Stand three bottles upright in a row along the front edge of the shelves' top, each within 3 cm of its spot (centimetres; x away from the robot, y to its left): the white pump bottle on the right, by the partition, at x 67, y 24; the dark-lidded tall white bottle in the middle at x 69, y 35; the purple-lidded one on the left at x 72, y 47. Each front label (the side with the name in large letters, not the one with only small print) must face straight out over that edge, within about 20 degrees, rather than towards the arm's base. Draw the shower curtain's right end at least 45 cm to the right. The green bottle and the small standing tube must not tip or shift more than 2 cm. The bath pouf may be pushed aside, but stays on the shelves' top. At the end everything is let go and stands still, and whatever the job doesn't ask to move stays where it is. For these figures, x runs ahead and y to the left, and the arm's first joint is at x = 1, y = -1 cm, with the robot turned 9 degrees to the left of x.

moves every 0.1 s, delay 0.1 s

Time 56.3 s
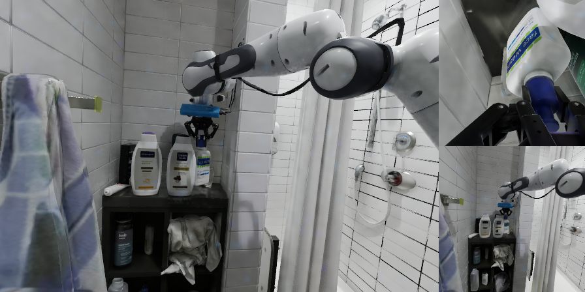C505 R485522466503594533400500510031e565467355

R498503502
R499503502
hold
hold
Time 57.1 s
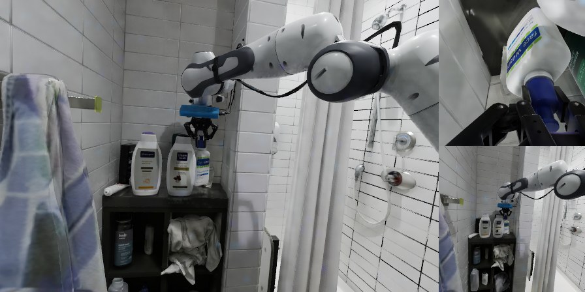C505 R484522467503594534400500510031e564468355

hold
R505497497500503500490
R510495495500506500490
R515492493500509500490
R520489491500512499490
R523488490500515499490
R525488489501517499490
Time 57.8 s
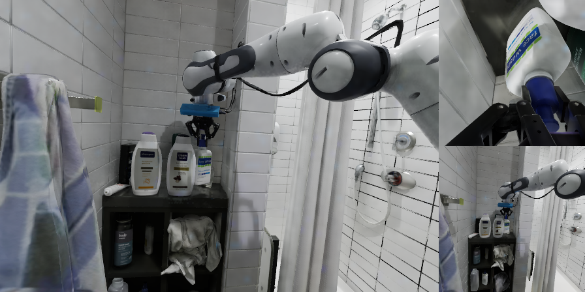C505 R487521467505594533401500516031e564467355

R526490490501521499490
R526492490501525498490
R523496487501529498490
R519499484502532498490
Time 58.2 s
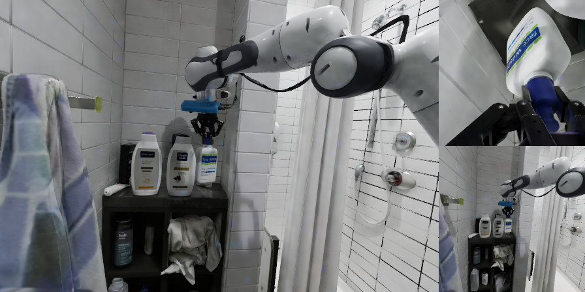C505 R494519464512595529407500538031e565466354

R515501479502531498490
R512504475503528497490
R512506473503524497490
R514508471503521497490
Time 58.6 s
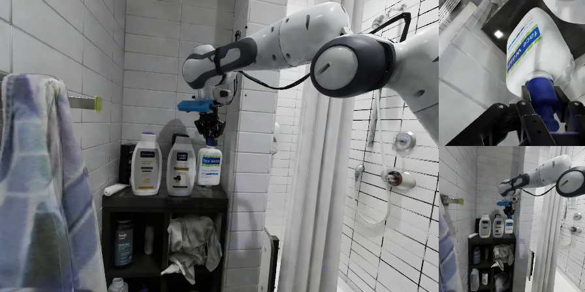C505 R496519458518595525419500559031e564466353

R515511475503517497490
R517512478502513498490
R516512484502509498490
R514512489502506499490
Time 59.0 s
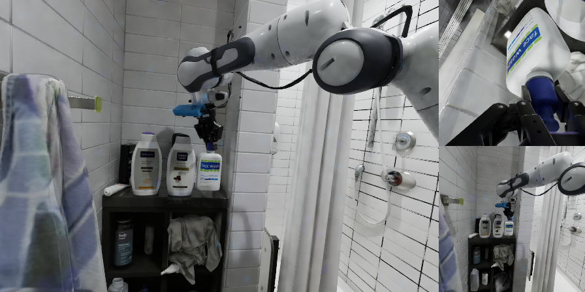C505 R497523453523595522429501570031e563465350

R511508493502504499490
R509504496503503500490
R507501497503502500490
R506499497503502500490
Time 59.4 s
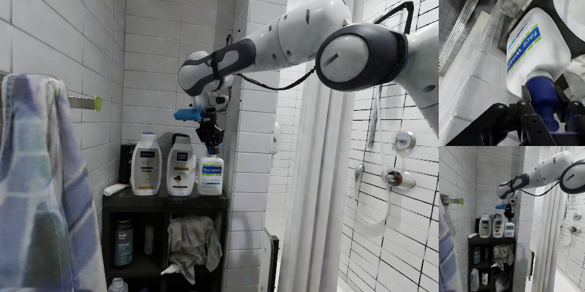C505 R499526451525595521430503572031e564464349

R506498497503502500490
R506498497503502500490
R506499497
R505501497
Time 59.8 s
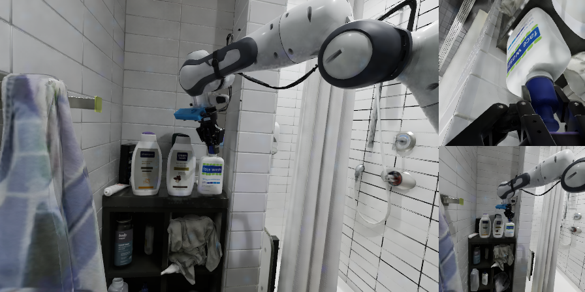C505 R499525451525594523431500573031e565462348

R504503498
R503503500
R501503501
hold
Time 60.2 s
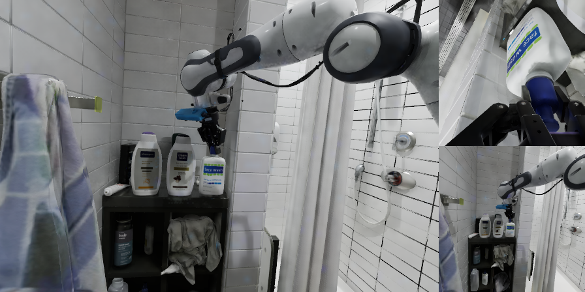C505 R500526450525594523432501573031e566461346

hold
R498499501
R498499501
R498499501
R499499501
R499499501
R499499501
R499499501
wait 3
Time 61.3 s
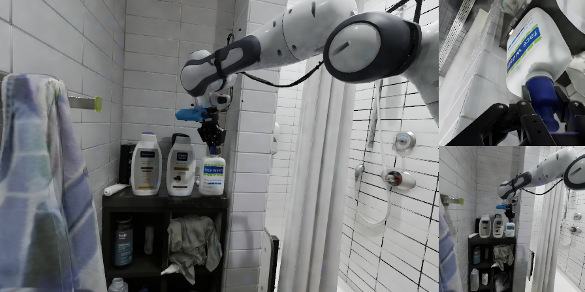C505 R500526450525594523432500573031e566461346

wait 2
R500503501
R500505501
R500506501
R500508501
R500507501
R500505501
R500504501500500500525
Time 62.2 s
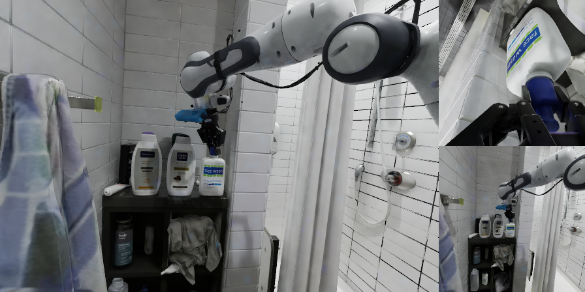C505 R500527450526594523432501573031e565461347

R500503501500500500525
R500502501500500501525
R500502500500500501517
R499495497500500500508
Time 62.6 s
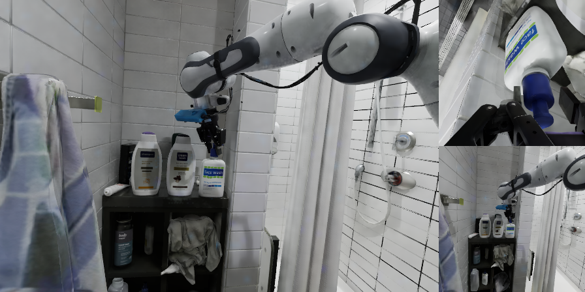C505 R500526451525594524432500573056e565461347

R497488495
R495478491
R493470486499499499500
R494467478500495497500
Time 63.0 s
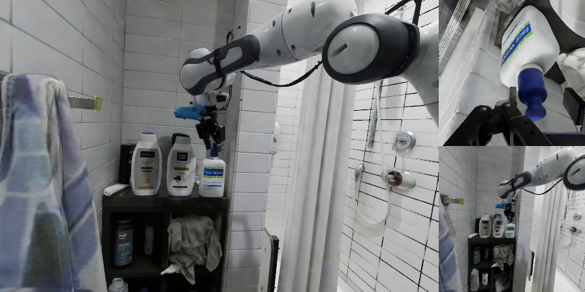C505 R498523451524594525431498573056e565461346

R494467472501492496500
R496470463502485494500
R499472457503480492500
R503476449505474491500
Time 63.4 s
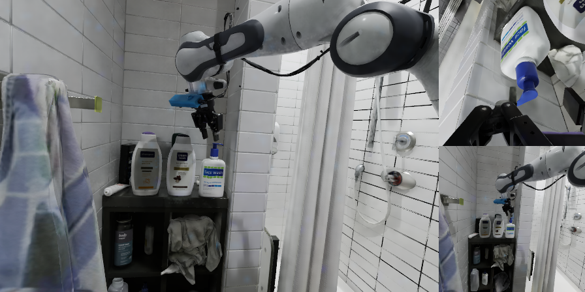C505 R495512446525591532426497567056e567458342

R504479445506470491500
R506482441507467492500
R508484439508465493500
R509486439509464494500
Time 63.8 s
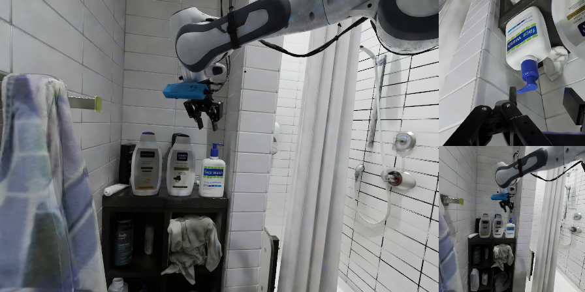C505 R492502432522583551409498542056e579448332

R511488438509464495500
R511489439509463496500
R512490440510463497500
R512489441511463498500
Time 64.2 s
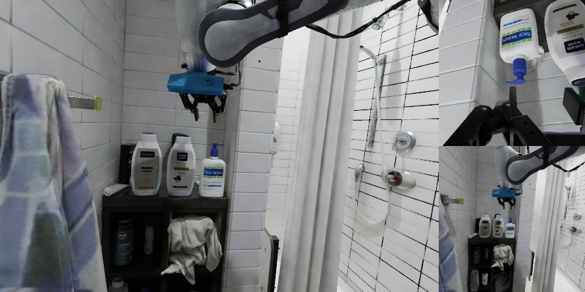C505 R491495417505575566400499510056e598440325

R512489441511464499500
R512490446510467499500
R512491450510469500500
R512495461508475500500
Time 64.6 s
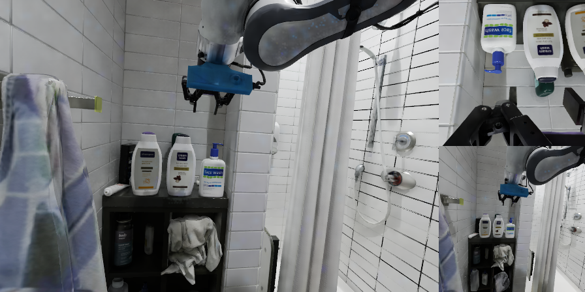C505 R490489402482565574403498477056e617438323

R511498470506480499500
R510501481503487498500
R508503489501492498500
R505504494501495497500
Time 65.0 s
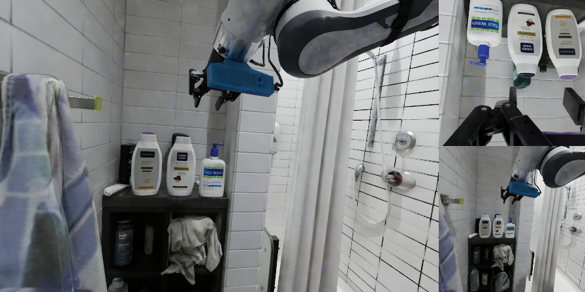C505 R492487395471561573407498464056e627439322

R503504497500496497500
R502504498500497497500
R502503498500497497500
R503503499
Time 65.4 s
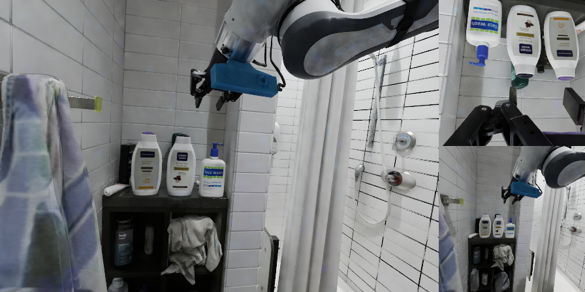C505 R492488394469561573407499462056e629439322

R502502499
R502501499
hold
hold
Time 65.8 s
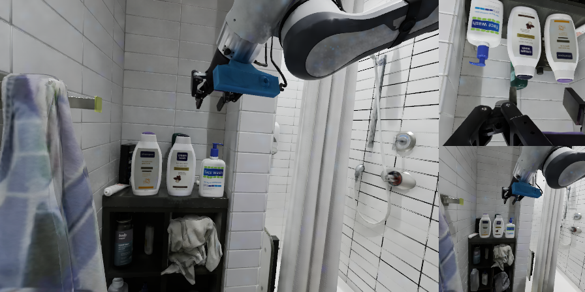C505 R493488394469561573408501460056e630439322

hold
hold
hold
hold
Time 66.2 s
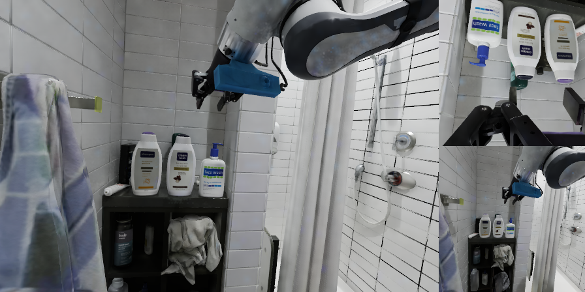C505 R493488394469562573408501460056e630439322

R501501501e499500499
R505502505499501499500e501500498
R512503510497501498500e504500496
R520504516496502497500e507501493
R529504523495503497500e511502489
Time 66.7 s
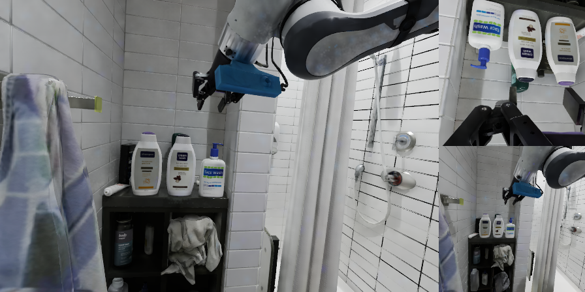C505 R494489395470564571408501461056e631439322

R537503527494503496500e513502484
R544504529493503496500e515503480
R550503530492503496500e516504475
R555502529492503497500e516504470
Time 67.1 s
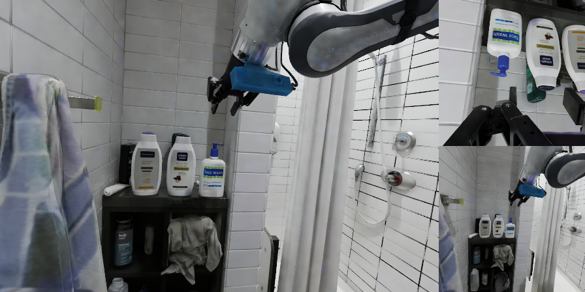C505 R507491404475571566407501464056e634440318

R559502529492502497500e515505466
R562501529492502498500e513506461
R565499528493502500500e509507457
R567497527494502501500e505508453
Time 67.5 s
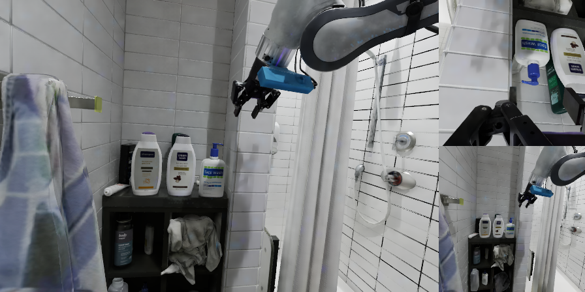C505 R525491414477578558406499465056e638442309

R569496525496502502500e500509450
R570495524498502503500e494510448
R571493522500503503500e488511447
R572492521502503504500e481511446
